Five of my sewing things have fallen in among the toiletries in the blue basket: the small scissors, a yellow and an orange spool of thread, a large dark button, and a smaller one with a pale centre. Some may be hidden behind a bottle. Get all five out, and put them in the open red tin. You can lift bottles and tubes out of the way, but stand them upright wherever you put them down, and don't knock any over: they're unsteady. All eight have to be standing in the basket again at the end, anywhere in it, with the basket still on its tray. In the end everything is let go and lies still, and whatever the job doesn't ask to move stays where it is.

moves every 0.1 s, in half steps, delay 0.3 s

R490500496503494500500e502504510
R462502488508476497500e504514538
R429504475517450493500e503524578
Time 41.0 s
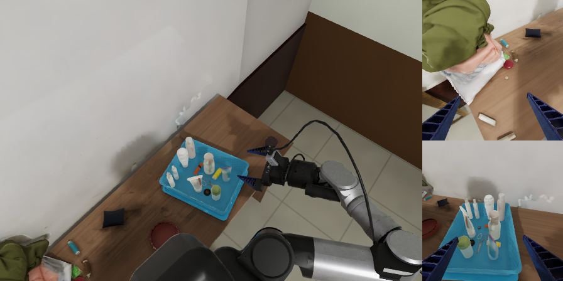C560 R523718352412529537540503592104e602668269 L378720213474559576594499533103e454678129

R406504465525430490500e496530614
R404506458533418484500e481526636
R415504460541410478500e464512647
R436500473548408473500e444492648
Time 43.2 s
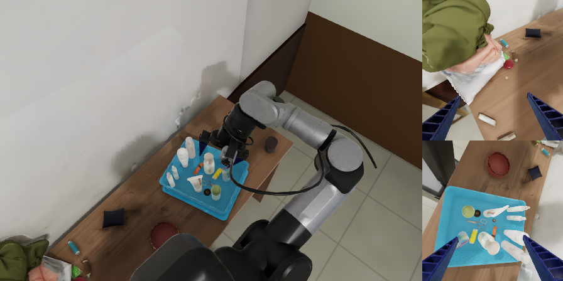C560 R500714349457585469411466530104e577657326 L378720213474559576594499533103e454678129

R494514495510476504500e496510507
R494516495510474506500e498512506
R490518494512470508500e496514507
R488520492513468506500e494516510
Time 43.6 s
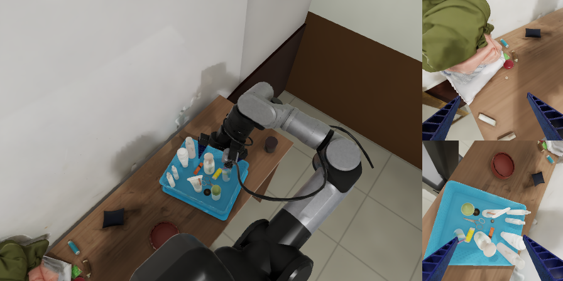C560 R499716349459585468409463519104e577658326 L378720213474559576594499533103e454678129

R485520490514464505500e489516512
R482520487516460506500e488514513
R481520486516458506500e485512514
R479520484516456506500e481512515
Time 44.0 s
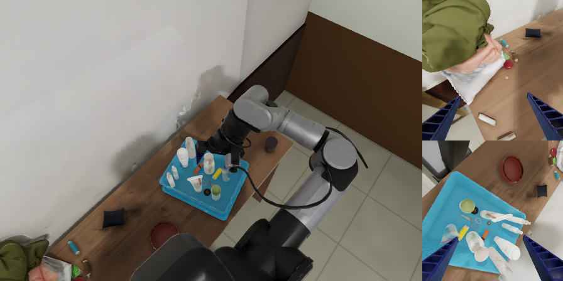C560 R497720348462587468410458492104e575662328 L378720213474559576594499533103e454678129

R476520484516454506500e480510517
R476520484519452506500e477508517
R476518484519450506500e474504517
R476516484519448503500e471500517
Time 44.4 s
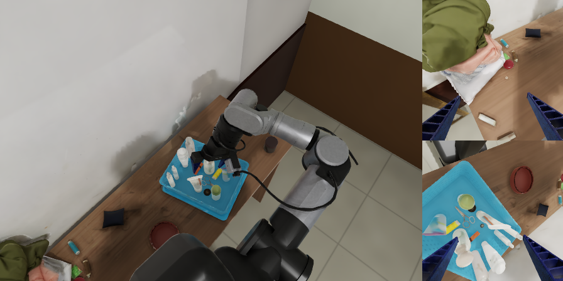C560 R494724346468589467417457464104e573664331 L378720213474559576594499533103e454678129

R478516489520450502500e468498518
R481514488520450502500e470494516
R482512490520450502500e470490513
R484510494520450499500e468488512
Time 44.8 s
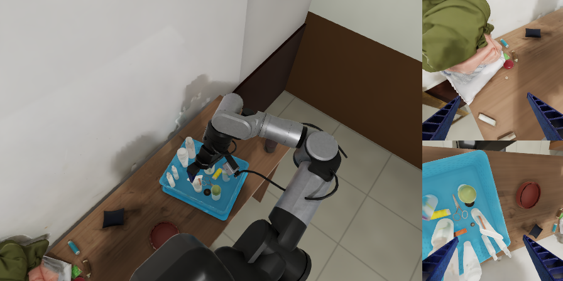C560 R489728344477593470441463429104e566665335 L378720213474559576594499533103e454678129

R486508498521452497500e468484512
R490504499521454497500e471482509
R492502503518458497500e473480506
R493502505517460496500e475480504
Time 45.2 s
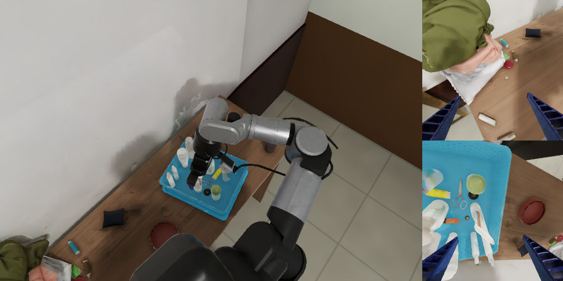C560 R485731343487597478470475408104e560663338 L378720213474559576594499533103e454678129

R495500509518464495500e476480503
R498498509515468495500e480480501
R501498508512472495500e484482500
R501498508512478495500e487484499
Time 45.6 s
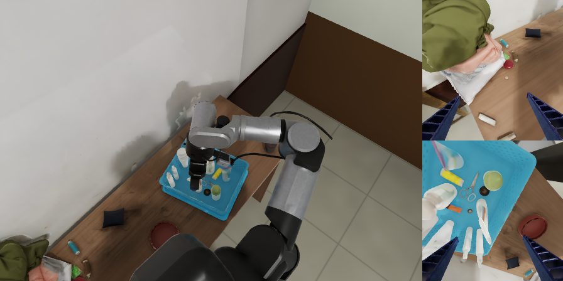C560 R484731344494599488499488401104e555659339 L378720213474559576594499533103e454678129

R499496507511482496500e490488499
R500498506507486498500e493492499
R502500504503492497500e496494499
Re497498500
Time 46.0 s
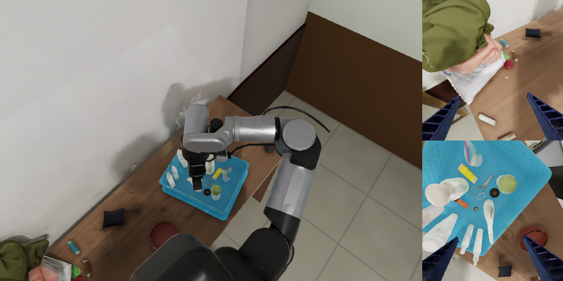C560 R483730346499600497517497401104e552656339 L378720213474559576594499533103e454678129

hold
hold
hold
hold
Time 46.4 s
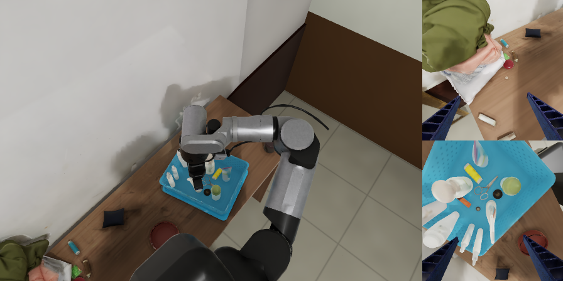C560 R483730347500600499521499402104e551654339 L378720213474559576594499533103e454678129

R501510499500500500494
R500520497500500500494
R500526497500500500488
R500526497500500500488
R500528497500500500488
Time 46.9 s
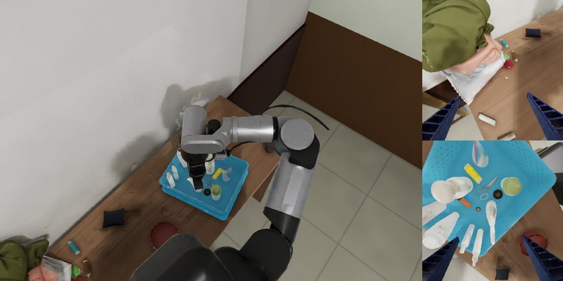C560 R483731347500600499521499402100e551655339 L378720213474559576594499533103e454678129

R500528497500500500488
R503528497500500500488e496492499
R501526499500500500488e496492499
R501524499500500500488
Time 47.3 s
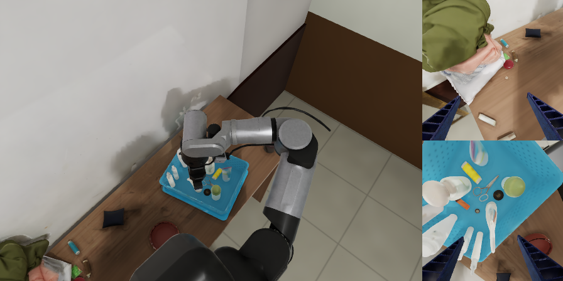C560 R483736347500600500521500402084e551656339 L378720213474559576594499533103e454678129

R500524500500498500488
R503518497499498499488
R501516499499500499488
R500516500500500500492
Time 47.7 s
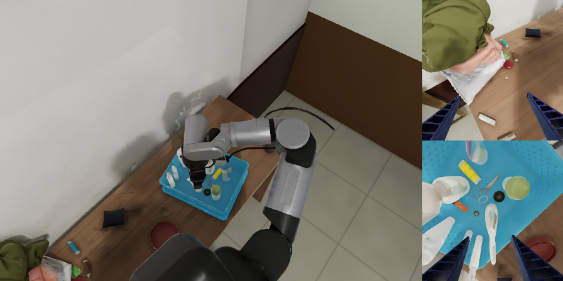C560 R483741347500600500521500402066e550656339 L378720213474559576594499533103e454678129

R500518500
R500512497
R500510497
R500512500
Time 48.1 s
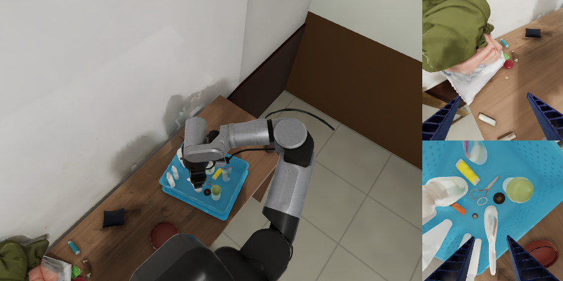C560 R483744347500600499521499402053e550657340 L378720213474559576594499533103e454678129

R501514499e496492499
R501512499e496492499
R500508500
R499506499
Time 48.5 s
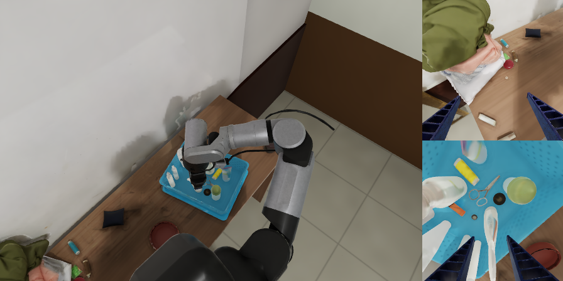C560 R483746347500600499521499402053e549657340 L378720213474559576594499533103e454678129

R500506497
R500508500
R501508499
R501506499500500500494
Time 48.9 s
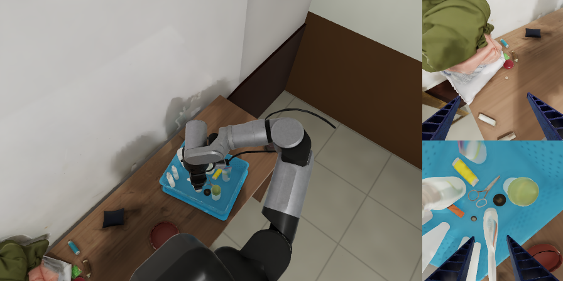C560 R483748347500600499521499402053e549656340 L378720213474559576594499533103e454678129

R500502500500500500494
R501502499500500500488
R501502499500500500488
R501502499500500500488
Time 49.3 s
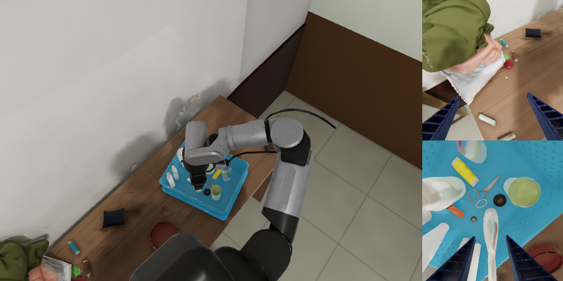C560 R483749347500600500521500402050e548657340 L378720213474559576594499533103e454678129

R500500500500500500488
R500500500500500500488
R500500500500500500488
R500500500500500500488
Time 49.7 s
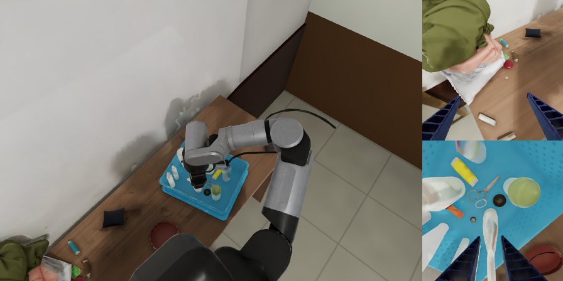C560 R483749347500600499521499402032e548657340 L378720213474559576594499533103e454678129

R500500500500500500488
R500500500500500500489
R500500500500500500494
R500500500500500500494
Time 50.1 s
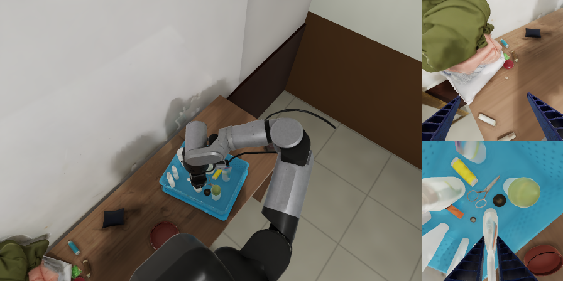C560 R483749347500600499521499402020e548657340 L378720213474559576594499533103e454678129

R500494500500500500494
R500488500500500500504
R500484500
R497482500
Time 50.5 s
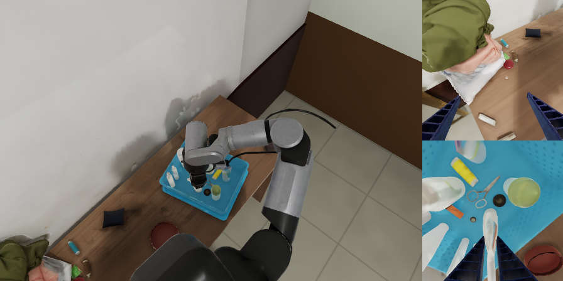C560 R483749347500600499521499402020e549657340 L378720213474559576594499533103e454678129

R497488500
R497494500
hold
hold
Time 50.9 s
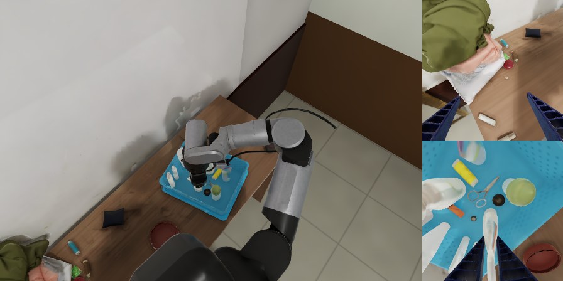C560 R483747347500600499521499402020e549656340 L378720213474559576594499533103e454678129

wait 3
R493498502500516500500
R487500502500532500500
R486500501500536500500
R487502502500536500500
R486502504500536500500
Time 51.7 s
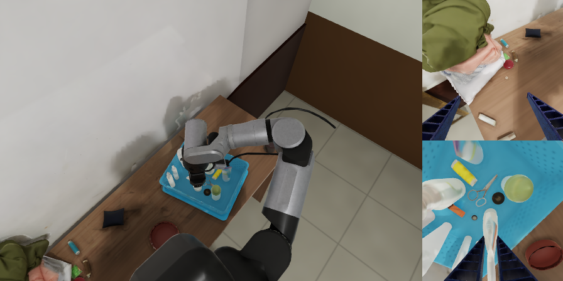C560 R483746347500600499513499401020e548656340 L378720213474559576594499533103e454678129

R486502504500538500500
R485502502500538500500
R485502502500536500500
R485502502500536500500
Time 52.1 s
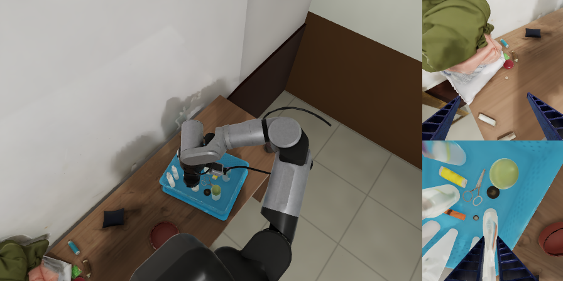C560 R480746346500600499485499401020e546656340 L378720213474559576594499533103e454678129

R486500504501536499500
R486500504501536499500
R486502504501536501500
R487502502500538500500
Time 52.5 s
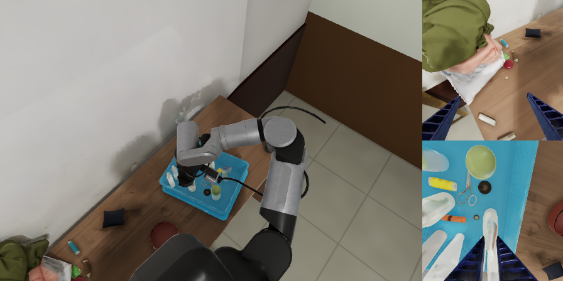C560 R477746346500600499459499409020e543656341 L378720213474559576594499533103e454678129

R486502501500536500500e479488500
R487502502500536500500e477488499
R486502504501538499500
R485502502500538500500
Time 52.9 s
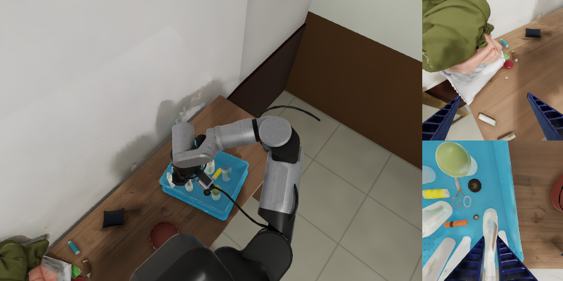C560 R475746347499600499438499422020e541655341 L378720213474559576594499533103e454678129

R486500501500536500500
R487502502500536500500
R487502502500536500500
R489508504501532499500
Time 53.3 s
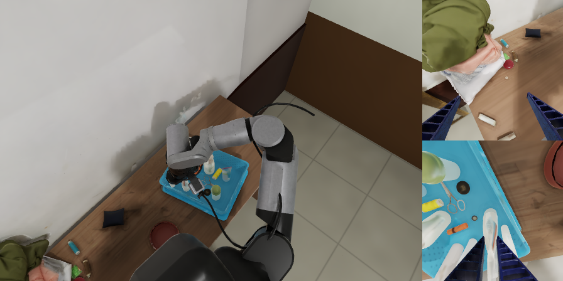C560 R472746346499600500417499445020e536654341 L378720213474559576594499533103e454678129

R490512502501526499500
R496512502500512500500
R500508503
R501508501
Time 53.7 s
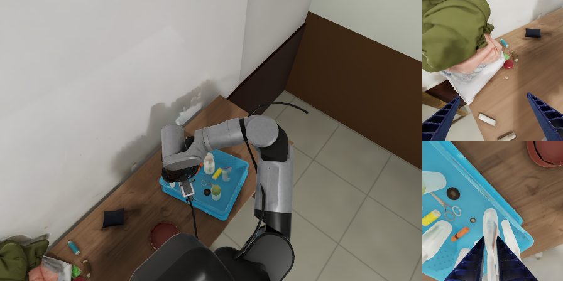C560 R469747346499600500406499467020e533654341 L378720213474559576594499533103e454678129

R501508501
R501508501500500500533
R500506500499500499533
R500504500500500497522
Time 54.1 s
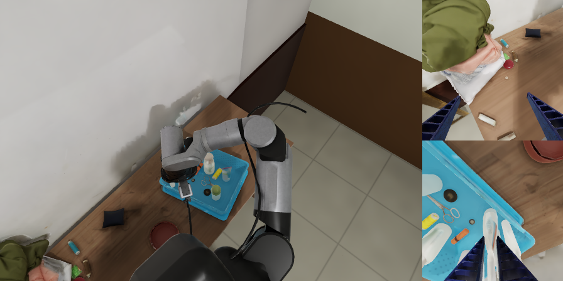C560 R469748346499600500405499470020e532654341 L378720213474559576594499533103e454678129

hold
hold
hold
hold
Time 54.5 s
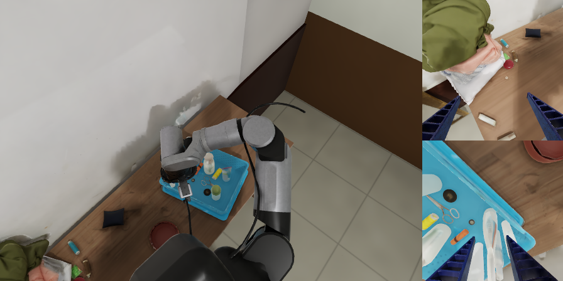C560 R469748346499600500405499469051e531654341 L378720213474559576594499533103e454678129

R501490501
R500480500
R500472500
R499470499
R497470500
R497470500
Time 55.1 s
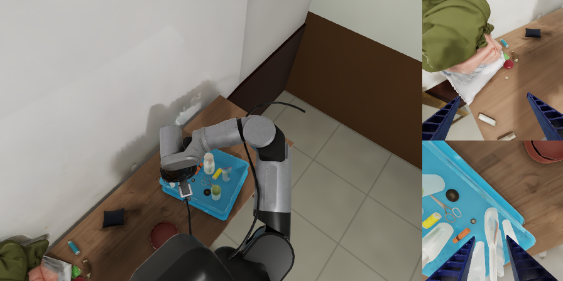C560 R469747346500600500405500470051e531654341 L378720213474559576594499533103e454678129

R499470501
R500470500
R499470499
R497470500
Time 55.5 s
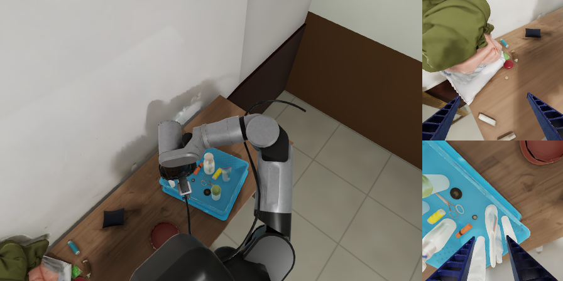C560 R469741346500600500405500470051e532652340 L378720213474559576594499533103e454678129

R497472500
R499472501
R500470500e505480491
R497470500e505480491
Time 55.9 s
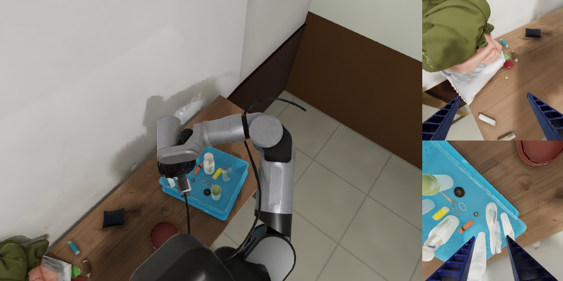C560 R469736346500600500405500470051e533650340 L378720213474559576594499533103e454678129

R499482501
R500494500
hold
hold
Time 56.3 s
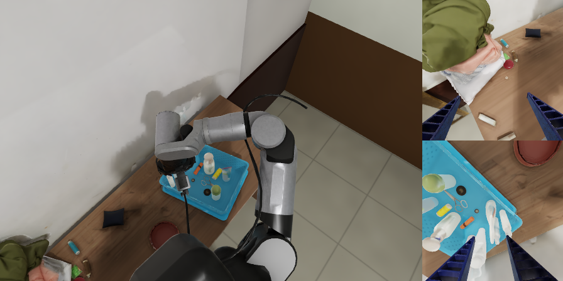C560 R469730346500600500405500470051e533647338 L378720213474559576594499533103e454678129

R521496513500502500500e518498497
R572492539501506496500e556494494
R633492561502510491500e598494485
R671498557498512490500e623502475
R675508535492512491500e625512467
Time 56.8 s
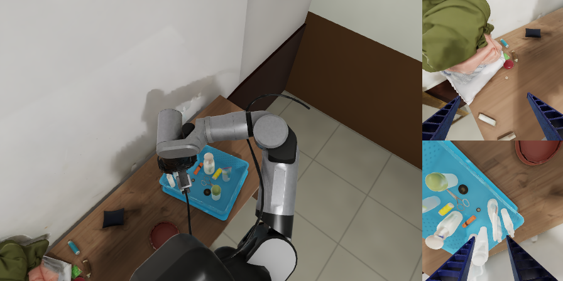C560 R472729349500600500404500470051e537646338 L378720213474559576594499533103e454678129

R646516507488510495500e604520467
R590514492490504499500e567518476
R535508494e526508488
R505502497
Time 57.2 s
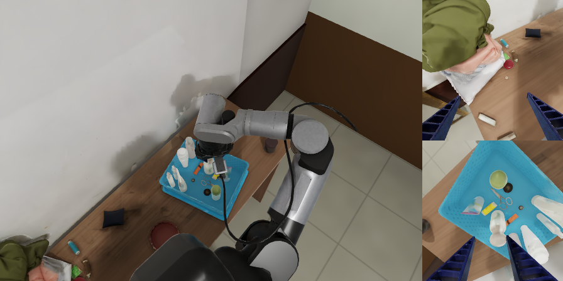C560 R504729358506600497403505478051e558647333 L378720213474559576594499533103e454678129

hold
hold
hold
R501512499506498505500
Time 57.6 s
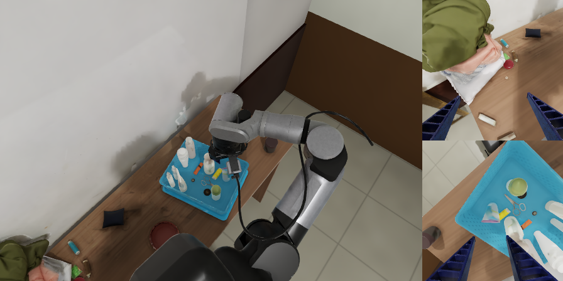C560 R513730357506600494402505479051e566649330 L378720213474559576594499533103e454678129

R504522498511496512500
R508528497508496509500
R505530497503498505500
R503530497
R504528498
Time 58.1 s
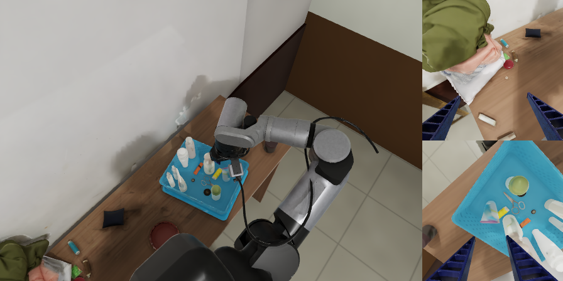C560 R513733358501600499403501477051e570651328 L378720213474559576594499533103e454678129

R503528500
R501530499
R501530499
R503530497
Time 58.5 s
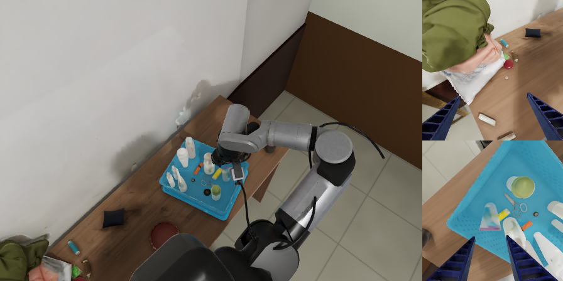C560 R513738358499600500403499477051e572652328 L378720213474559576594499533103e454678129

R503518500
R501518499
R500520500
R503518500
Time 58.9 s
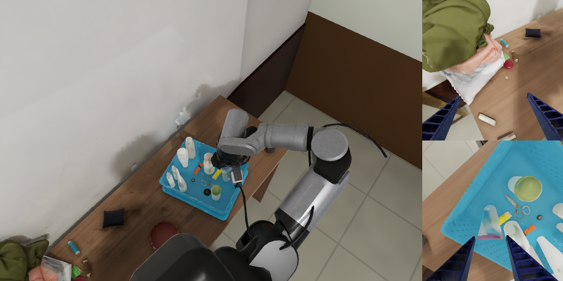C560 R513744357499600500403499477051e571652329 L378720213474559576594499533103e454678129

R503518500
R501518499
R501518499
R501512499
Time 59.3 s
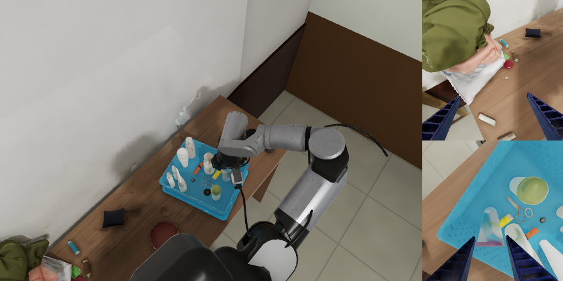C560 R513747357499600500403499477051e570652329 L378720213474559576594499533103e454678129

R501512499
R500514500
R500514500e502512504
R501512501e502512504
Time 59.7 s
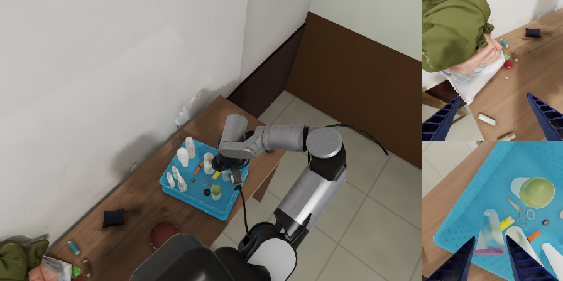C560 R513750357499600500403499477051e569653330 L378720213474559576594499533103e454678129

R501510501
R501506501
R499504501
R500504503
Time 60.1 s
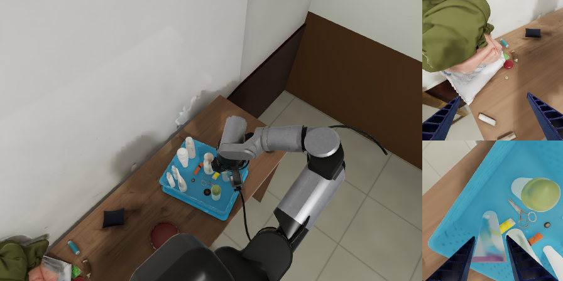C560 R513752357499600500403499477051e569654330 L378720213474559576594499533103e454678129

R501506501
R501506501
R501504501500500500494
R501502501500500500494
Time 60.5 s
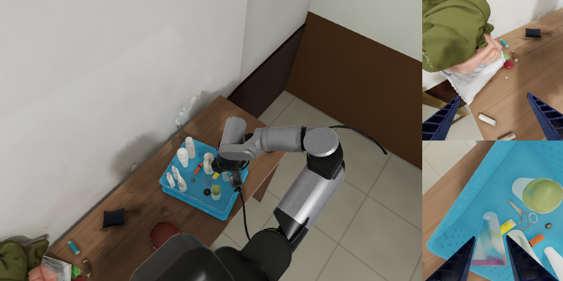C560 R513753357499600500403499477051e569654331 L378720213474559576594499533103e454678129

R501502501500500500488
R501502501500502500488
R501500501501502499488
R501500501501500499488
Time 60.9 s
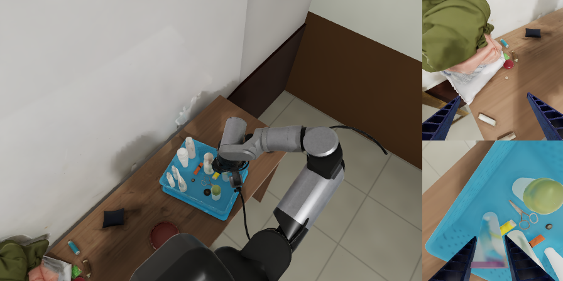C560 R513754357499600500403499476044e569654331 L378720213474559576594499533103e454678129

R501500499500498500494
R500500497500500500494
R499494499500500500494
R500488500500500500504
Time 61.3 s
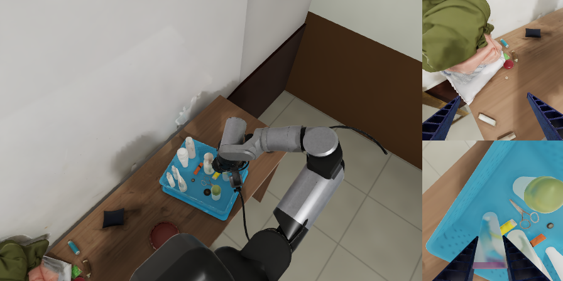C560 R513754358499600500403499477039e569654331 L378720213474559576594499533103e454678129

R499484501
R499482501
R497488500
R496494502
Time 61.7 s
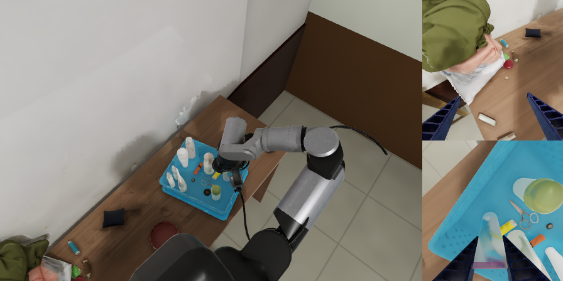C560 R514753357500600500403500477039e569654330 L378720213474559576594499533103e454678129

hold
hold
hold
hold
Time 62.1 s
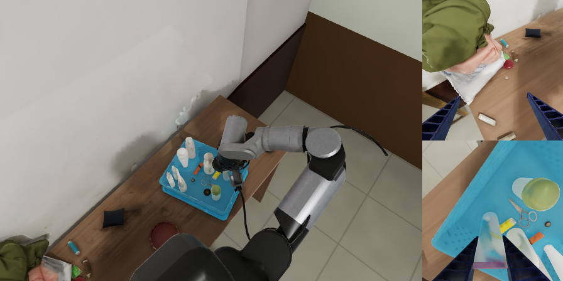C560 R513751357499600500403499477039e570654330 L378720213474559576594499533103e454678129

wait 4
R504500504500514500500
R507500507500528500500
R509500508500532500500
R510500509500532500500
R510502509500534500500
R512502508499534499500
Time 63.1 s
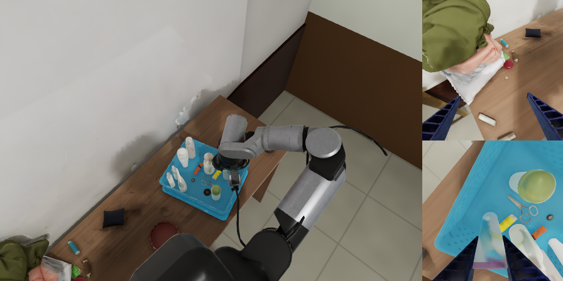C560 R514751358499600500401499490039e570654330 L378720213474559576594499533103e454678129

R513502509499532499500
R512502508500532500500
R513502506500534500500
R515502508499534499500
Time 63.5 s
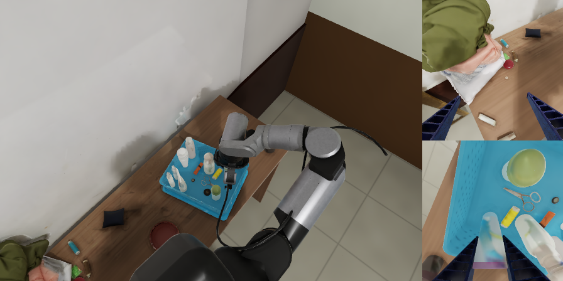C560 R515751359499600500401499511039e569654330 L378720213474559576594499533103e454678129

R513502509499534499500
R512504508500534500500
R510510506500526500500
R510514506499520499500
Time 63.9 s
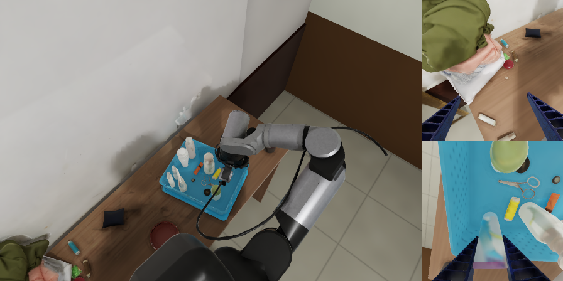C560 R517750361499600500406499535039e569654330 L378720213474559576594499533103e454678129

R507514504500512497500
R503510500
R501508499
R501508499
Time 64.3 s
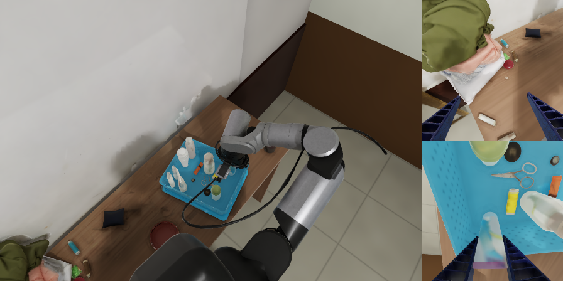C560 R518752363499600500415499553039e569654331 L378720213474559576594499533103e454678129

R503506497500500500515
R503504497500500500515
R503504497500500500511
R503504500
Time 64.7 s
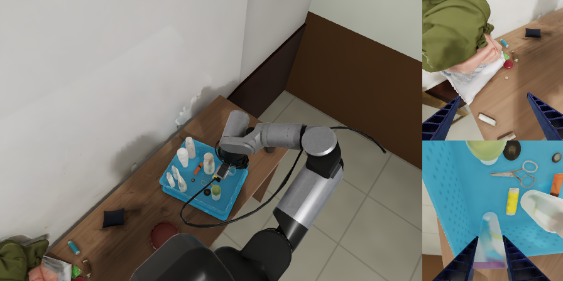C560 R518753363500600501416499554041e568654331 L378720213474559576594499533103e454678129

R504502498
hold
hold
R500490500
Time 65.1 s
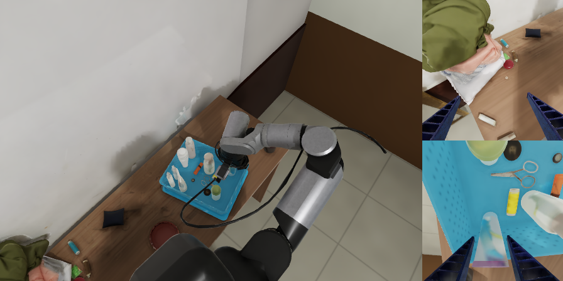C560 R518753363500600501416499554053e568654331 L378720213474559576594499533103e454678129

R500478500
R497470500
R496468502
R497468500
